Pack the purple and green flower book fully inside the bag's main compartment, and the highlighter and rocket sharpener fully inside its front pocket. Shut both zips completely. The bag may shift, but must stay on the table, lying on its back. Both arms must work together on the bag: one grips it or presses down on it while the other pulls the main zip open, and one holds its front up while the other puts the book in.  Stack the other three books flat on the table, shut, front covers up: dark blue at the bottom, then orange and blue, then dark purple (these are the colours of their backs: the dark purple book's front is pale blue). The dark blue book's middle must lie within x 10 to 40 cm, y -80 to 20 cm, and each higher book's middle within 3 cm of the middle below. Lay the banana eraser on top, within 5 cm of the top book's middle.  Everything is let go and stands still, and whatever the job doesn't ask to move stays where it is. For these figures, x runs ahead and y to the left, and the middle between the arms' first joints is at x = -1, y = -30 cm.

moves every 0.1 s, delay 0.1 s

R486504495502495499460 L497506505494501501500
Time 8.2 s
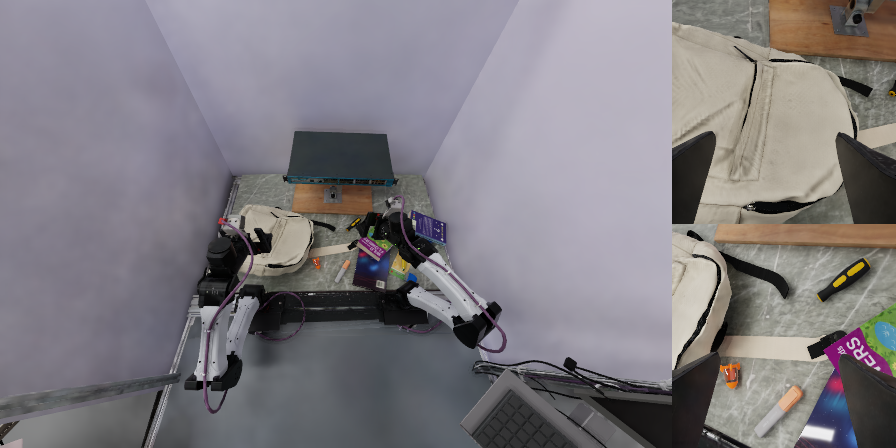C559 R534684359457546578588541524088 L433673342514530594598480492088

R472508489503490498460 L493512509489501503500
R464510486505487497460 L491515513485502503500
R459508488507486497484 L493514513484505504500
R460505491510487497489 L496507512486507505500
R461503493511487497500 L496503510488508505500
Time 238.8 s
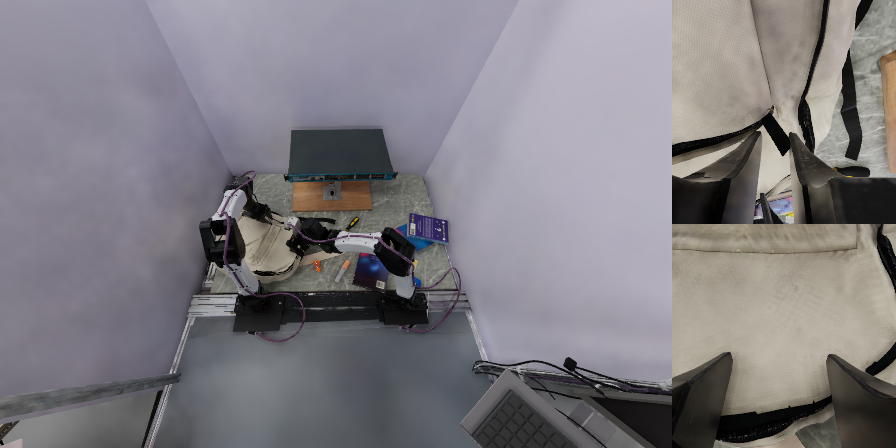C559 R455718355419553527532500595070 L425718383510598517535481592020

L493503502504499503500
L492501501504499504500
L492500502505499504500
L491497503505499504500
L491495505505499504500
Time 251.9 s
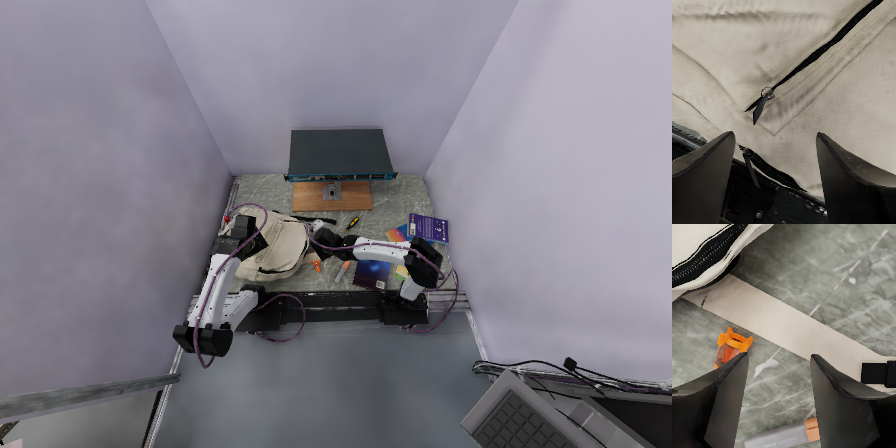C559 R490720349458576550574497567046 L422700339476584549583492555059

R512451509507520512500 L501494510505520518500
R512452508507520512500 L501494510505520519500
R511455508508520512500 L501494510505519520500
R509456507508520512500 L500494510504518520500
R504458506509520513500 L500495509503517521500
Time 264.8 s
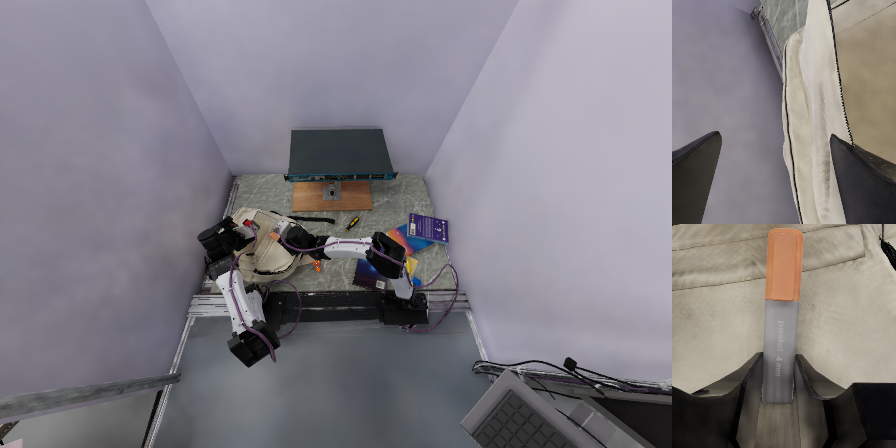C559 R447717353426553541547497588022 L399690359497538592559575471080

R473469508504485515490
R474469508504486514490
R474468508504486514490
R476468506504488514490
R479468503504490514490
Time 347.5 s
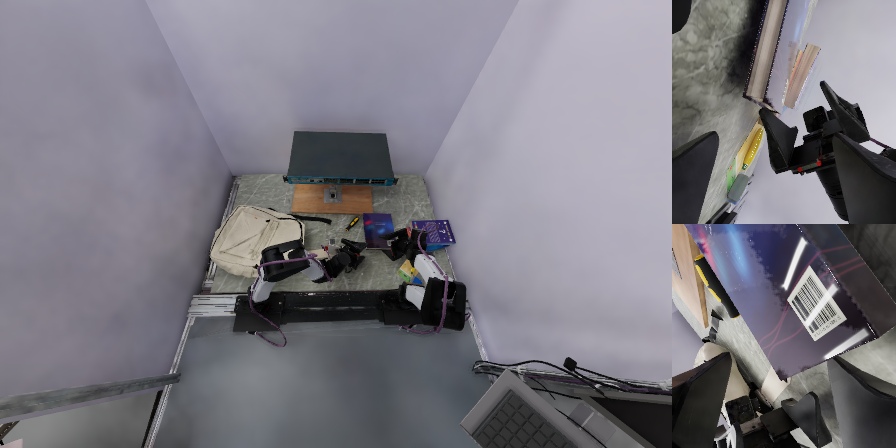C559 R561728362467569564529572437071 L537727352559532574507407535084

R503452527516499498500 L504488505500497495500
R503457526516499498500 L502492504500498497500
R503458526517499498500 L500495502
R503458526517499498500
R503457526517499498500
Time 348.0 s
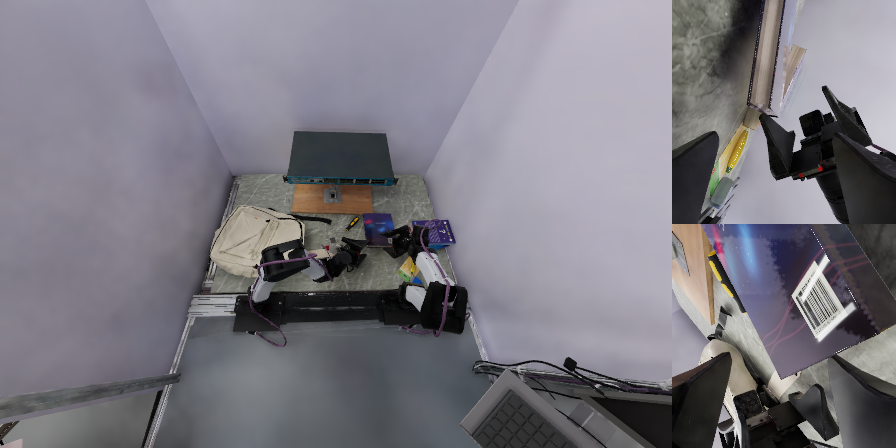C559 R561723363467570563529571436071 L538724353558530576502406535084

R502457526517499498500
R502460525517499498500
R502463524517499498500
R503465524517500498500
R503466524517500498500
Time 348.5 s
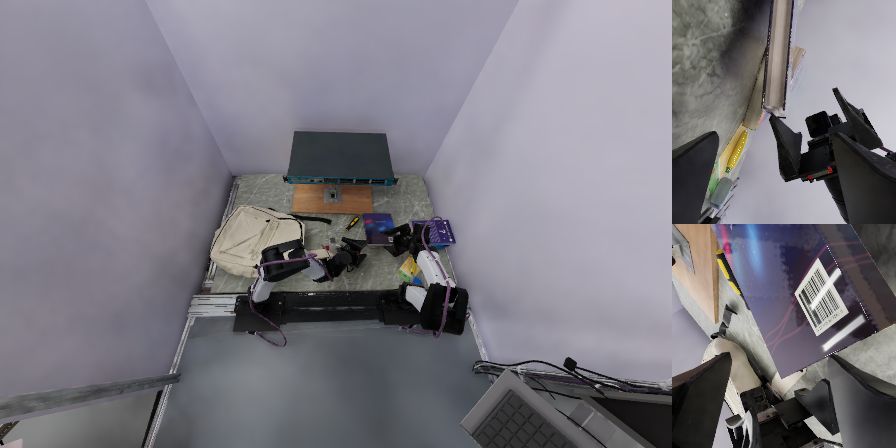C559 R561721363467570563529571436071 L538724353558530576501406535084

R503467524517500498500
R503467524517499498500
R503468524517499498500
R502467524517499498500
R502467524516499498500 L500503499
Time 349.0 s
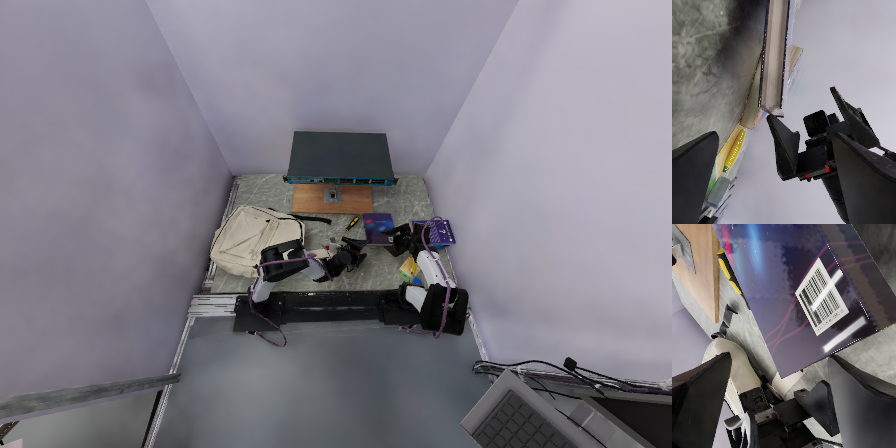C559 R561720363467570563529571436071 L539723353558529576501406535084

R502467524516499498500 L500503499
R503467524517500498500 L500504499
R503468524517500498500 L499504499
R503469524517500498500 L499503499
R503469524517499498500 L500503499
R503469524517499498500 L499503499
R503469523517499498500 L500503499
R502469523517499498500 L500502499
R502469523517499498500 L500502500
R501469523517499498500 L500502500
R502469523517499498500
R502469523517499498500
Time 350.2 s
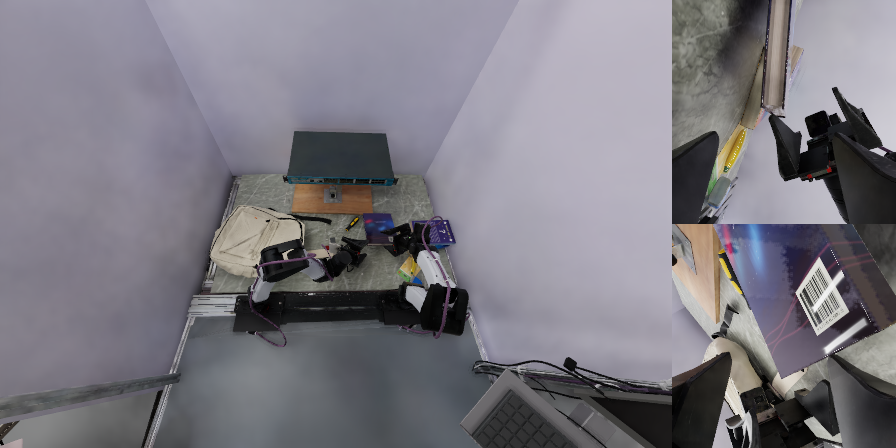C559 R561720363467570563529571436071 L538723353558529576501406535084

R503469524516500498500
R502469523517499498500
R502469524517500498500
R503469524517500498500
R503469524517500498500 L507504508
R503469523517499498500 L513506516
R503469523517499498500 L521508523
R502469523517499498500 L524510527
R502469523517499498500 L522510530
R502469523517499498500 L522511530
R502469523517500498500 L522511529
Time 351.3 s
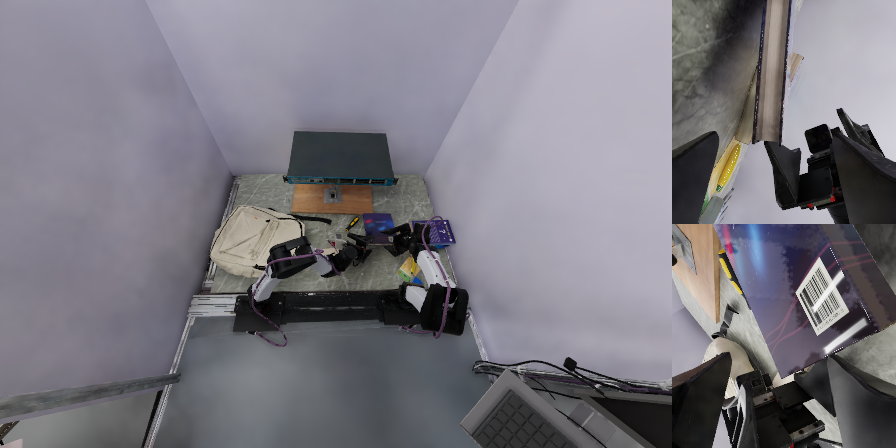C559 R561720363467570563529571436071 L546725360558529576501406535084

R502469523517499498500 L523511528
R502469523517499498500 L515509520
R503469524516499498500 L508507512
R502469523516500498500 L502505506500500501460
R502469523516500498500 L501504505500500501460
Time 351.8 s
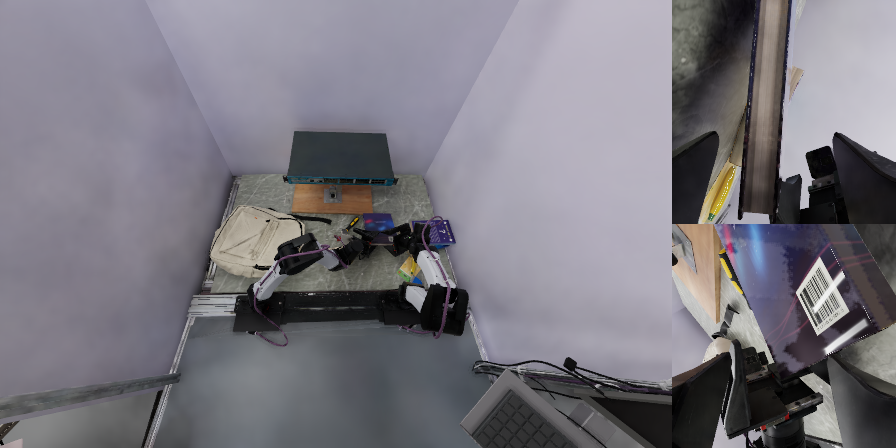C559 R561720363467570564529572437071 L552727367559529576501407535078

R502469523516499498500 L501503506500500500460
R503469523516499498500 L501503506500500500460
R503469524516499498500 L501502505500500500460
R502469523516500498500 L501501504501500500476
R502471523516499498500 L500500504500499500482
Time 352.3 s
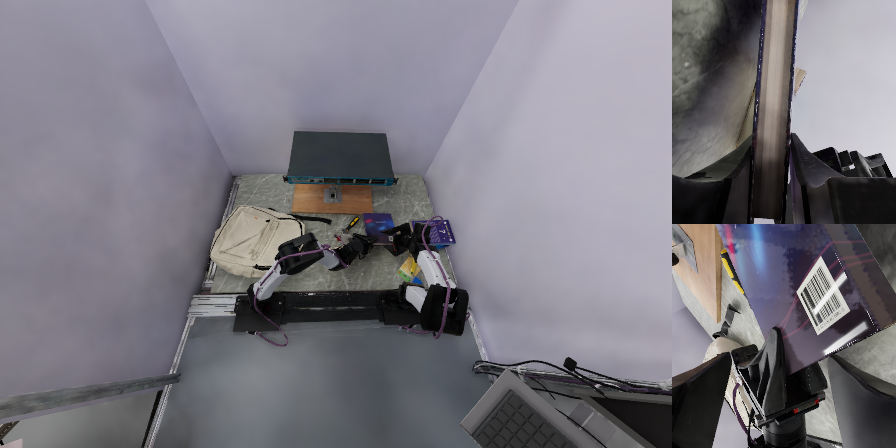C559 R561719364467570564529572437071 L552728367559529575502406535019

R502471522516500498500 L500501504500499500482
R502472522516499498500 L500501503500499500482
R502472522516500498500 L500501503
R502473522515499498500 L499502503
R501481510511500499500 L499502502
R500487500507500499500 L499502502
R500493493504500500500 L499502502
R499498490502500500500 L499503502
